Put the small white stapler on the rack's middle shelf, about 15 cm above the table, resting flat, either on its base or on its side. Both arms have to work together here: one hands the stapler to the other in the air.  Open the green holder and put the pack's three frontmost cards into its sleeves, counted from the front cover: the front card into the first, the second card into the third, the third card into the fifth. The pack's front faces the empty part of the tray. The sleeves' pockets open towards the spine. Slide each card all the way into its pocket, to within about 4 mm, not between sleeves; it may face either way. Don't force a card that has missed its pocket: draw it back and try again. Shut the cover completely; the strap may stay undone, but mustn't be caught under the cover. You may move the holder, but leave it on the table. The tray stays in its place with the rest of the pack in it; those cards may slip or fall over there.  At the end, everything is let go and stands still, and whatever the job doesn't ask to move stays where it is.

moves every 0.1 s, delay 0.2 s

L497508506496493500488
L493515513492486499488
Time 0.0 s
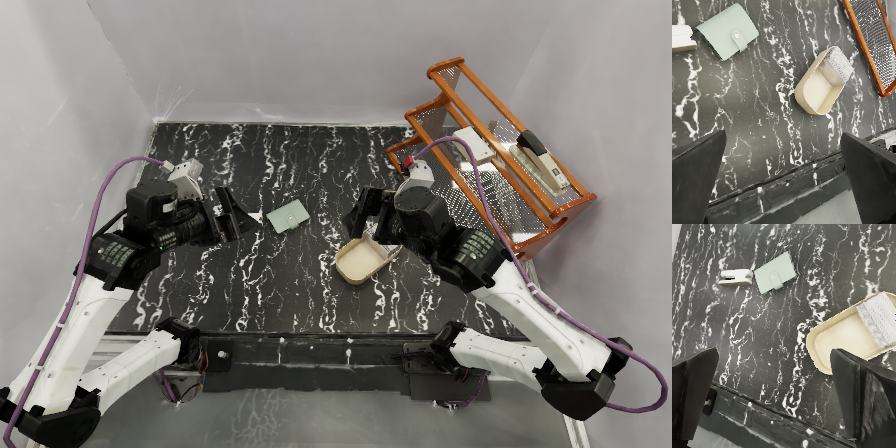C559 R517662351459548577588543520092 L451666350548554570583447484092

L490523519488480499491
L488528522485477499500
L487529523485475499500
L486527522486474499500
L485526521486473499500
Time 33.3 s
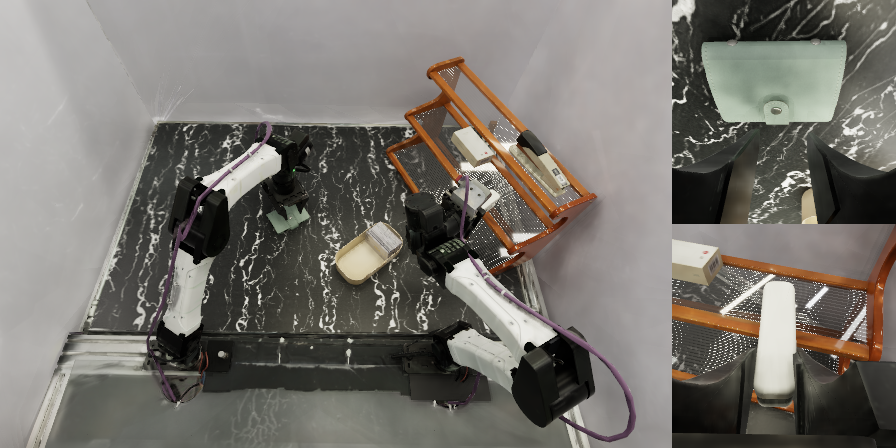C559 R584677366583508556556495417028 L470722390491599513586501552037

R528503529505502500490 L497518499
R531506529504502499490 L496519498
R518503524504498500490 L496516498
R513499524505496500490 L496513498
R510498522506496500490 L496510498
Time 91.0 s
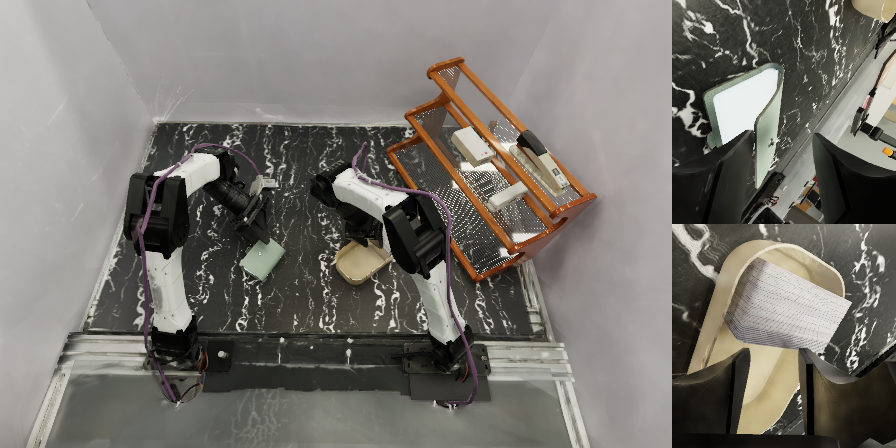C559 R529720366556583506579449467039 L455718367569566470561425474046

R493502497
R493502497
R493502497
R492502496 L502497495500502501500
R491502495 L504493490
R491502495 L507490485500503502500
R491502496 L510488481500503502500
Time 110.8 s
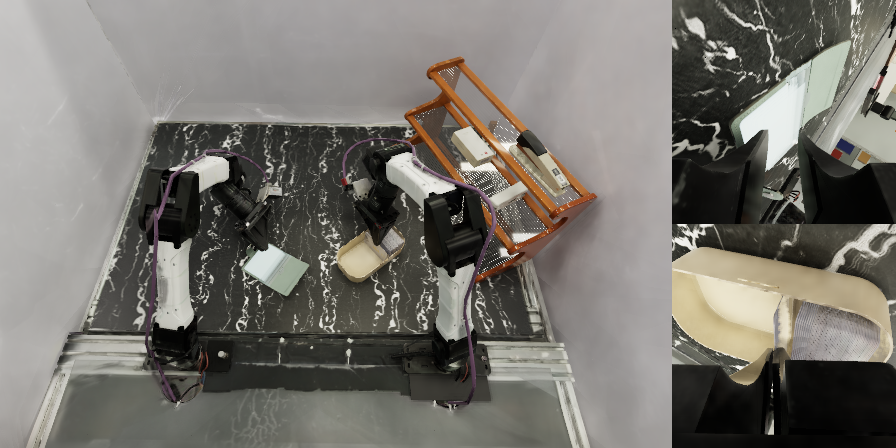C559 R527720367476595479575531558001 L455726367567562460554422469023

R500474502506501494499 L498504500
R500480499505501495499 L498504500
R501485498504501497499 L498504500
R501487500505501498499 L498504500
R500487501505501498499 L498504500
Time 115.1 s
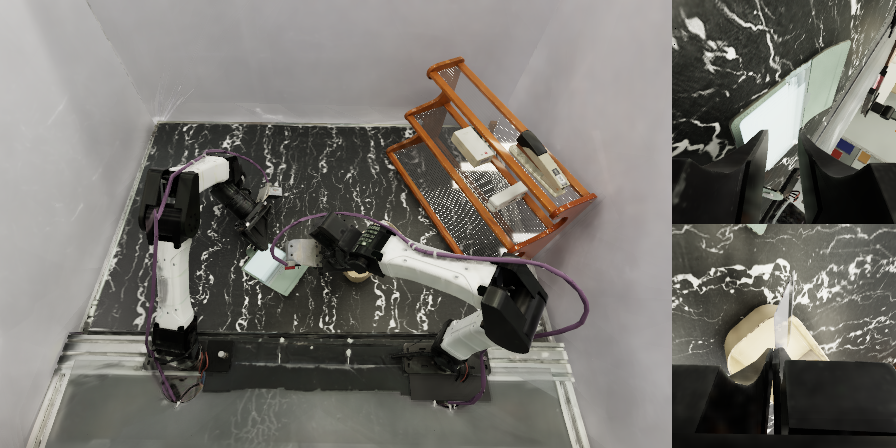C559 R499708350463584539491455589001 L455726367567562460554422469023

R462496498526481509499 L498504500
R462496497525481509499 L498504500
R461495496525481510499 L498504500
R462496496525481509499 L498504500
R463500495525481508499 L498504500
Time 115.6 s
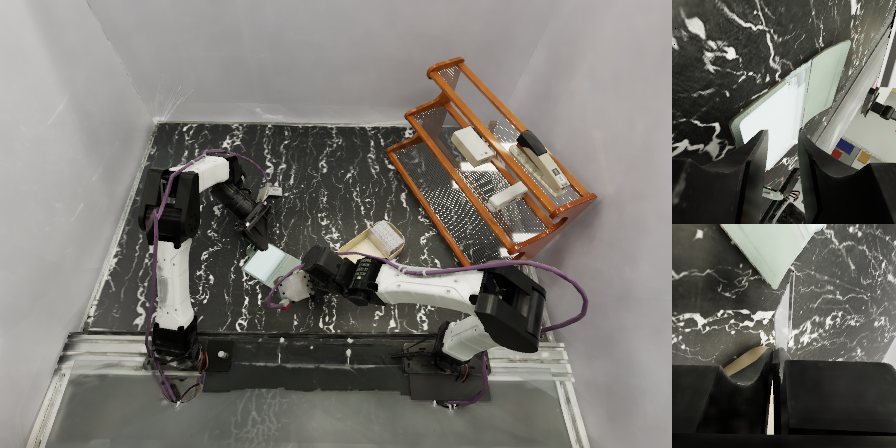C559 R488712345449573546470436570001 L455726367567562460554422469023

R464502497524481508499 L498504500
R466500499523482508499 L498504500
R473494502518487509499 L498504500
R476492504516489509499 L498504500
R478491505513491509499 L498504500
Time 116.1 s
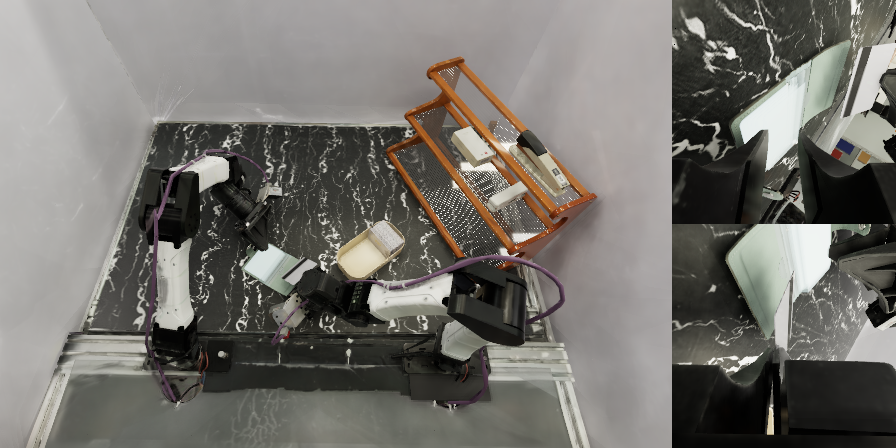C559 R479718342438563546457423547001 L455726367567562460554422469023

R480495504512492508499 L498504500
R485497502508494506499 L498504500
R489497503507494506499 L498504500
R489496503507494506499 L498504500
R489498504507494506499 L498504500
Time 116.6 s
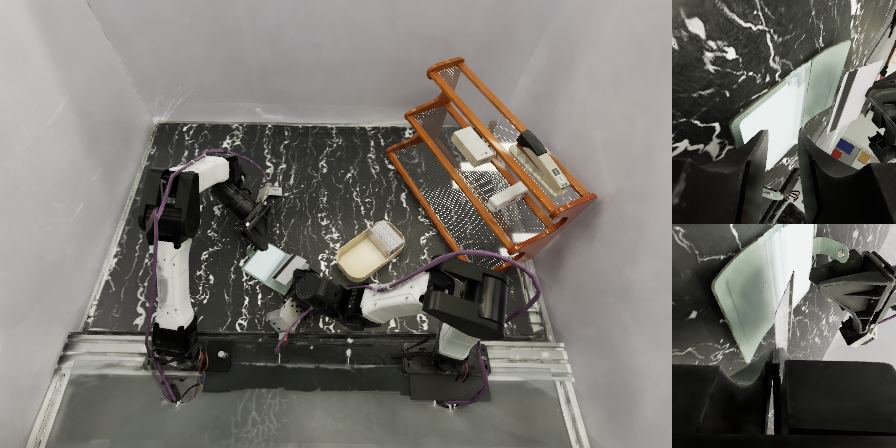C559 R473719344432556547456417535001 L455726367567562460554422469023

R490501504507494505499 L498504500
R492501505506495505499 L498504500
R494497505505496505499 L498504500
R495495503504497506499 L498504500
R497493502503498505499 L498504500
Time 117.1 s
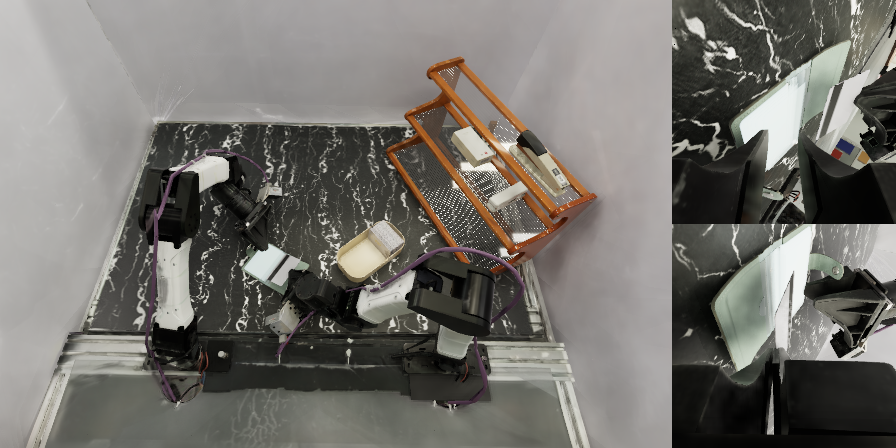C559 R470721344429554545454416528001 L455726367567562460554422469023

R498495502503499505499 L498504500
R499496502502500504499 L498504500
R500496502502500504499 L498504500
R500497502502500504499 L498504500
R499496502501500503499 L498504500
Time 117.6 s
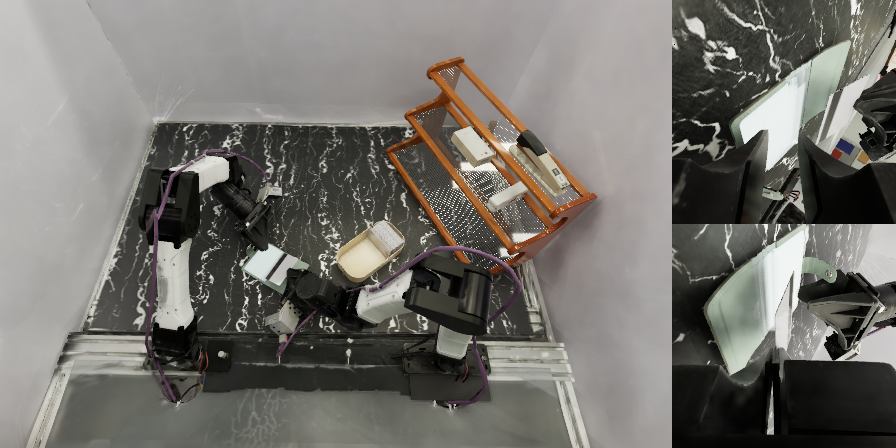C559 R470720345427551545456414526001 L455726367567562460554422469023

R498496501 L498504500
R498496501 L498504500
R499498500 L498504500
L498504500
L498504500
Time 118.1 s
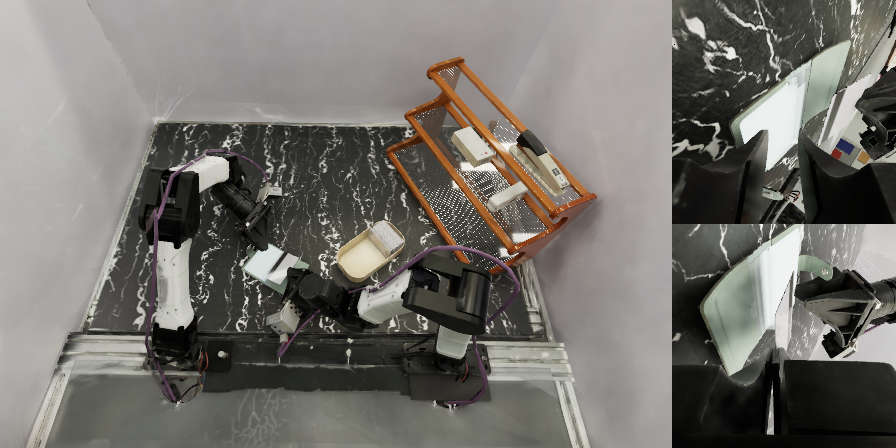C559 R470720345426549546458413525001 L455726367567562460554422469023

L498504500
L498504500
R498504503501500502499 L498504500
R496508505503500504499 L498504500
R496511507503500505499 L498504500
R497513506503500505499 L498504500
R497504504503500505499 L498504500
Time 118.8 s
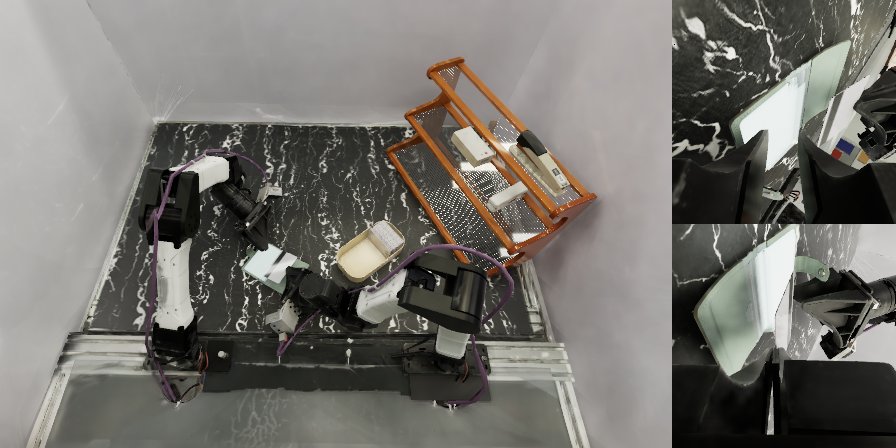C559 R469722346425547546459412524001 L455726367567562460554422469023

R495499503503500505499 L498504500
R496499501502500504499 L498504500
R498503501 L498504500
R499507500 L498504500
R500507500 L498504500
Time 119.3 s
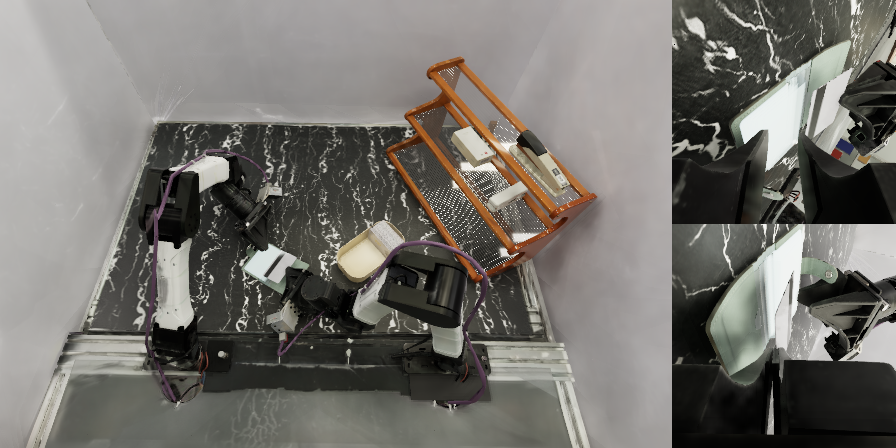C559 R468724347423543548463410522001 L455726367567562460554422469023

R500506500 L498504500
R500505500 L498504500
R501505500 L498504500
R501504500 L498504500
R501504500 L498504500
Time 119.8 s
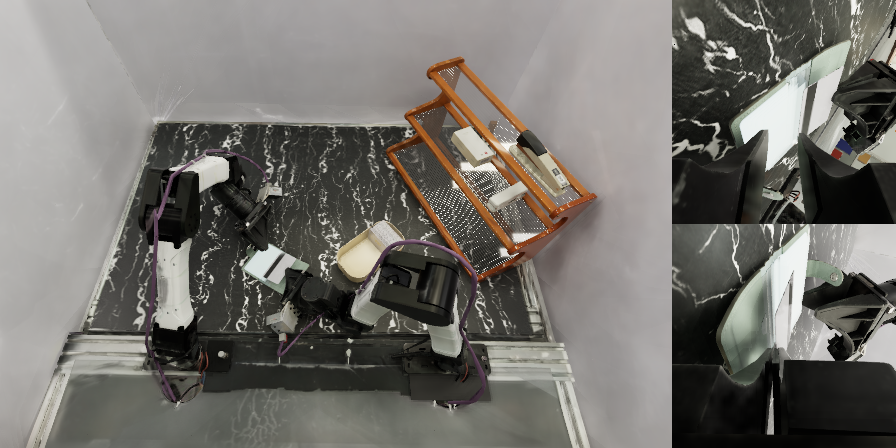C559 R467726348423543548464410522001 L455726367567562460554422469023

R501503500 L498504500
R502503500 L498504500
R502503499 L498504500
R502503499 L498504500
R502503500 L498504500
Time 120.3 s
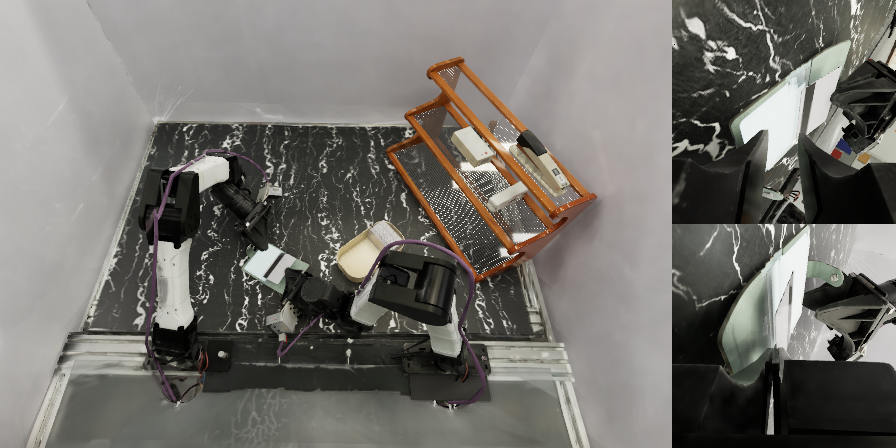C559 R467726348423542548464409522001 L455726367567562460554422469023

R501503500 L498504500
R501503499 L498504500
R501503500 L498504500
R501503499 L498504500
R501503499 L498504500
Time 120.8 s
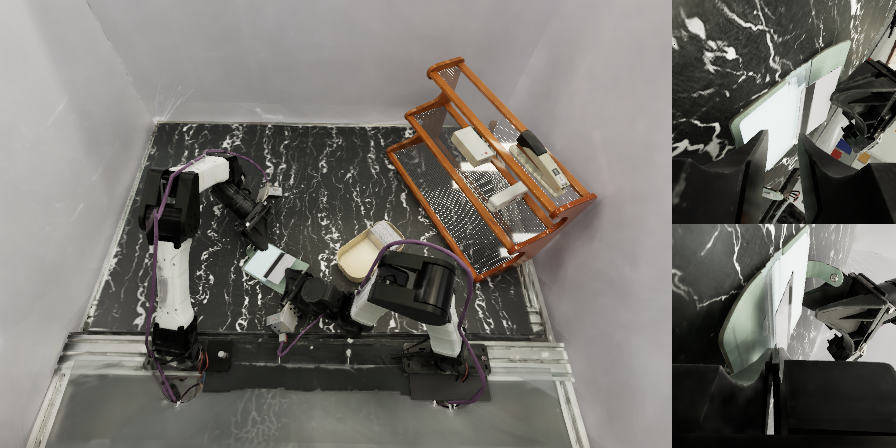C559 R467726348423542548464409522001 L455726367567562460554422469023

R501503499 L498504500
R502503499 L498504500
R502503498 L498504500
R503504498 L498504500
R503504497 L498504500
R503505497 L498504500
R503505498 L498504500
R503505499 L498504500
R503505498 L498504500
